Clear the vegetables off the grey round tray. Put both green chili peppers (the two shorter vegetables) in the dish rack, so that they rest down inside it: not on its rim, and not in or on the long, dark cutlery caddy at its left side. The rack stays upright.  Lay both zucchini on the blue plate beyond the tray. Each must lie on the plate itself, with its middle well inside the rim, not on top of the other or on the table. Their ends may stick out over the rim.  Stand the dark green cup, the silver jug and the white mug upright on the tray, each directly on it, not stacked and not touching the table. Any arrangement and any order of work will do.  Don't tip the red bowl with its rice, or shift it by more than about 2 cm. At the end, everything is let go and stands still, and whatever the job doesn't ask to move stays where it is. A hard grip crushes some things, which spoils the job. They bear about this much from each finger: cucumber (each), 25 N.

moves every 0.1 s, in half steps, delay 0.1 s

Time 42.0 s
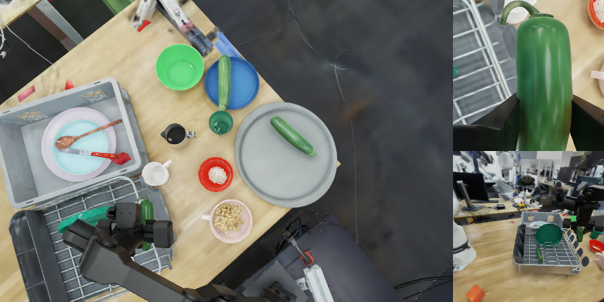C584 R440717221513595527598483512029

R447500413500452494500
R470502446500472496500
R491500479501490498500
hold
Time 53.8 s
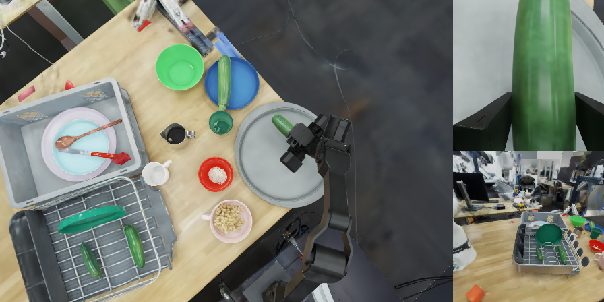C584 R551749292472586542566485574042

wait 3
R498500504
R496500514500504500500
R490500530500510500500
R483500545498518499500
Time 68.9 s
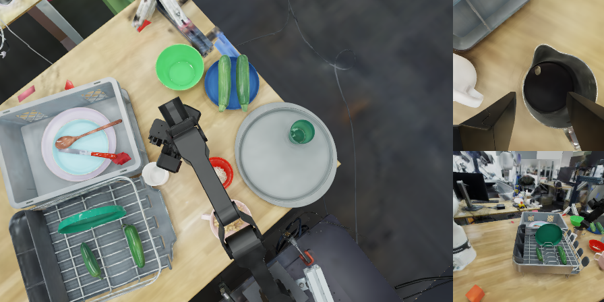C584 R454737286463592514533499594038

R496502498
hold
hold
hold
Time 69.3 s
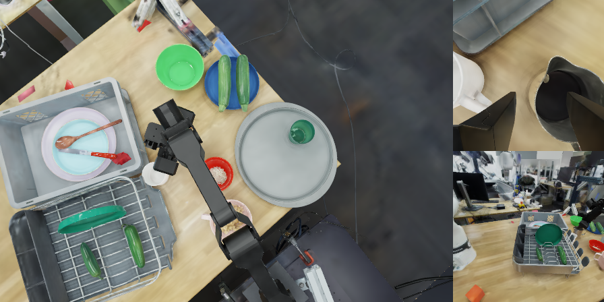C584 R452738285462592513530499595038

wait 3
R500510500
R500520500
R500526500
R500524500
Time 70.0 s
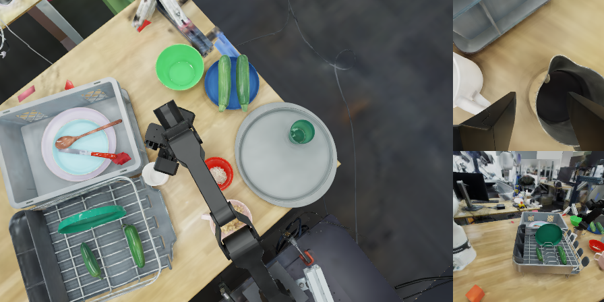C584 R452740285462592513530499595038

R500524500
R500526500
R499526502
R500526500
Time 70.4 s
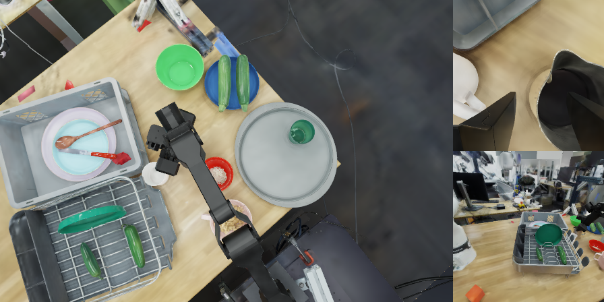C584 R452745285462592513530499595038

R500526500
R500526500
R500516500
R500506500500500500494
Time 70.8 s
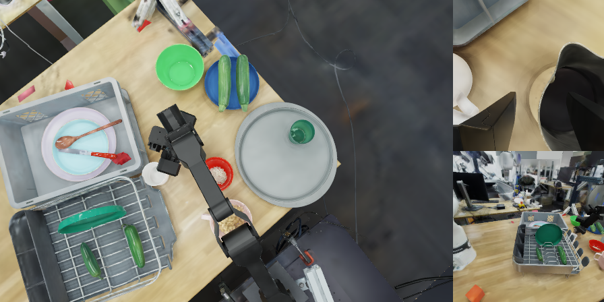C584 R452750285462592513530499595038

R500502500498500499494
R500498500500500500488
R500498500500500500488
R500500500500500500488
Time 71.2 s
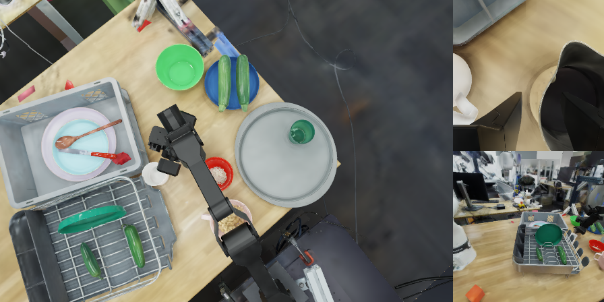C584 R452750285462592513530499595012

R499500502500500500493
R500500500500500500492
R500498500500500500495
R500500500500500500495
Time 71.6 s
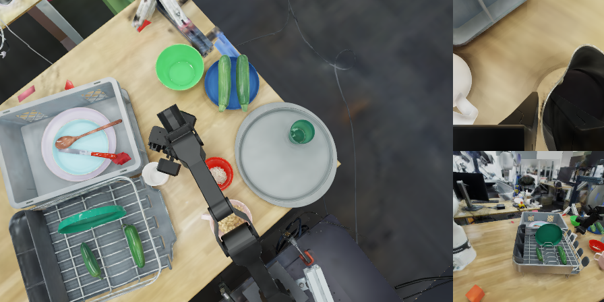C584 R452750285462592513530499595006

R500498500500500500495
R500500500500500500495
R500488500500500500504
R500476500
R500452500
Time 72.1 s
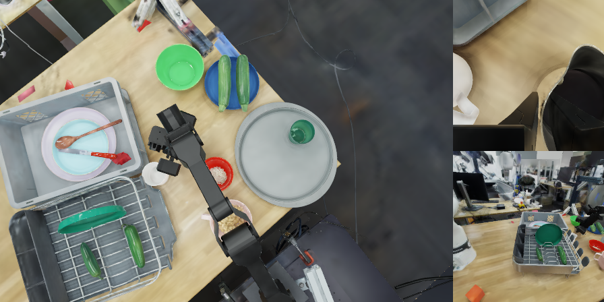C584 R452748284462592512530500595006

R500434500
R501454498
R500484500
hold
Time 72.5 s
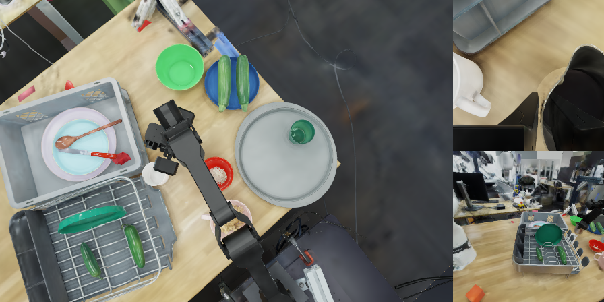C584 R452740285462592512530499595006

hold
hold
hold
R508498501
R531498509500504500500
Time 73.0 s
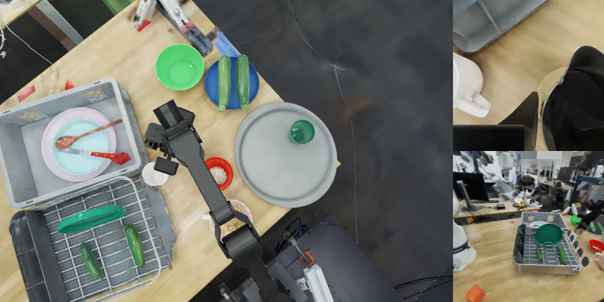C584 R453740285462592512530500595006

R562496517500510500500
R595498522500514500500
R620496518500516500500
R641496511500520500500
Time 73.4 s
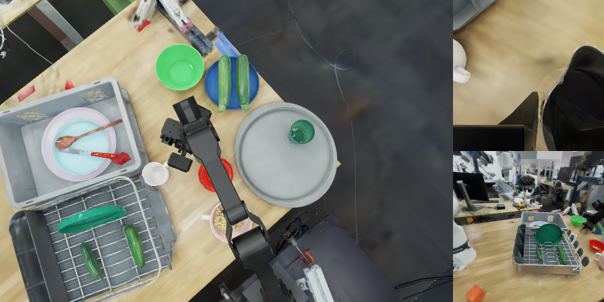C584 R470739288463592515538500592006

R658498501500522500500
R665502484500524500500
R669504469501524498500
R663506453501524498500
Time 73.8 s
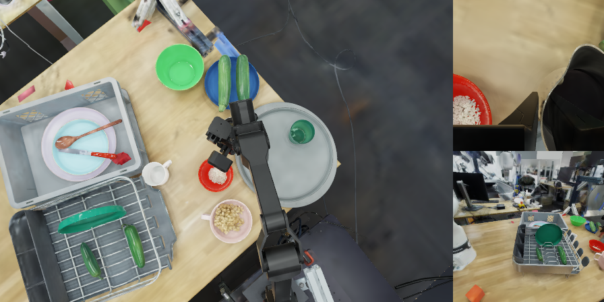C584 R498738287466592521552500586006

R652510438500524500500
R637514427500524500500
R617516421500524500500
R598518420500522500500
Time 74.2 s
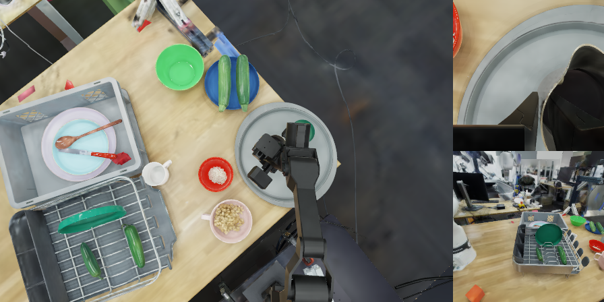C584 R530740272471592527567499574006

R579518425500518500500
R559514436500514500500
R538512451500510500500
R521508470500506500500
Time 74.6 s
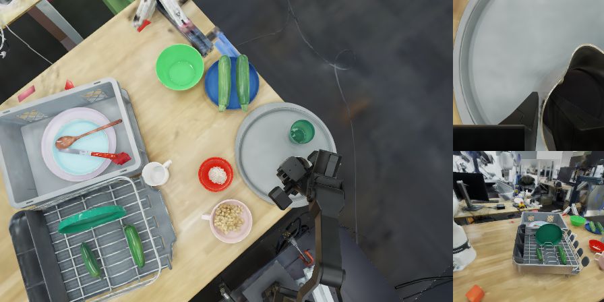C584 R543742259474592530575499566006

R507504488
hold
hold
hold
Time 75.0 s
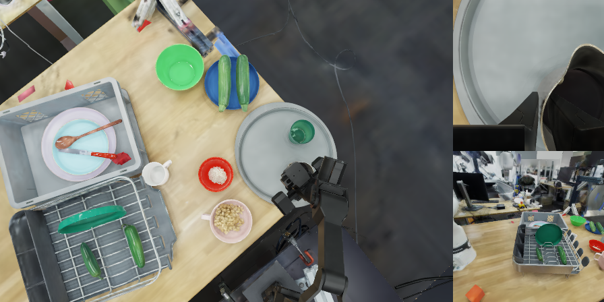C584 R544742258475592531575499566006

hold
R498510499
R498516499
R496522498
R498522499
R499522502499500502500
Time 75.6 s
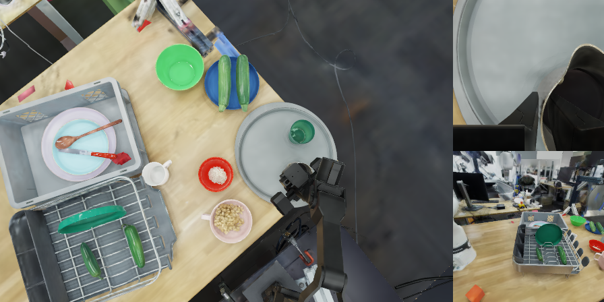C584 R544745258475592531575499566006

R499520502
R498514499500498500534
R501504498500500500534
R500500500500500500525
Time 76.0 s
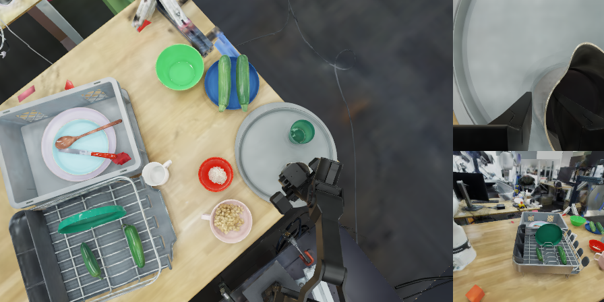C584 R544749258474592531575499566025

hold
hold
hold
hold
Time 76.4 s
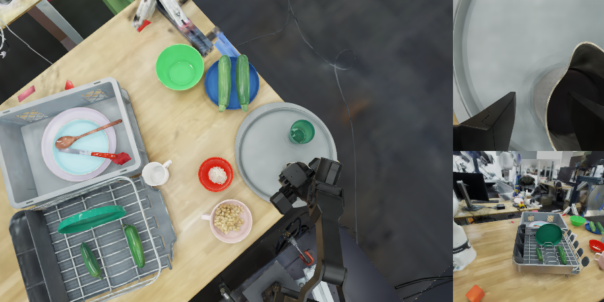C584 R544749258474591531575499566038

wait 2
R500486500
R500470500
R499442497
R499424497
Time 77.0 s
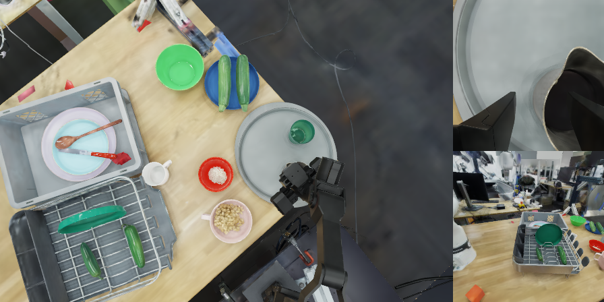C584 R544743258474591531575499566038

R501448498
R500482500
hold
hold
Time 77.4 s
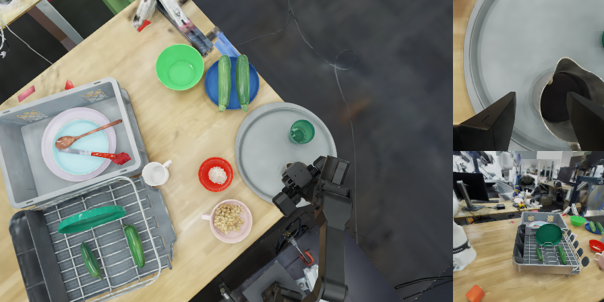C584 R544736258474591531575499566038

R491500505500496500500
R471498518500486500500
R437494537500470500500
R402490548500456500500
R367488553500446500500
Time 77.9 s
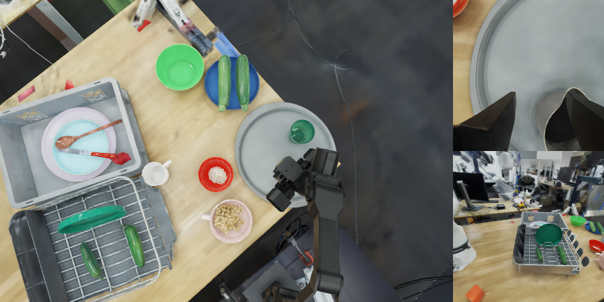C584 R532735264469592526562499579038

R337490547501438498500
R313494533501430498500
R296498510500426500500
R287502487500426500500
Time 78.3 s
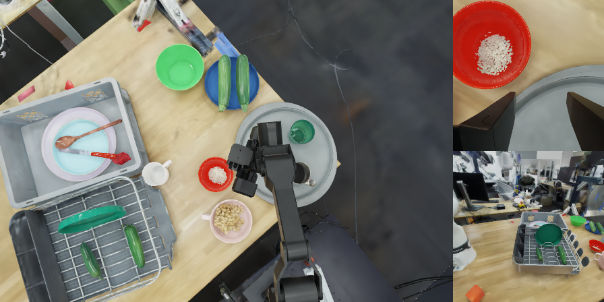C584 R497734271461592509520499598038

R288506462500428500500
R303510442500434500500
R328510430500440500500
R361512429500450500500
